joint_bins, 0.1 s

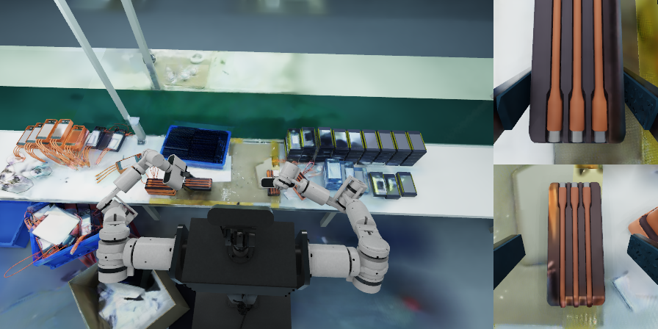R joints -39 84 26 -90 21 92 62, 486 -145 69, 50 2 -86, 4 -100 0, 94. L joints -123 -63 134 -85 -65 78 57, 464 295 40, -1 -49 -87, -100 1 1, 67. Camera -181 -25 1349, 51 2 -86, 4 -100 0

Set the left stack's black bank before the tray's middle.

126 128 127 130 126 125 128 254 128 127 128 131 128 127 131 72
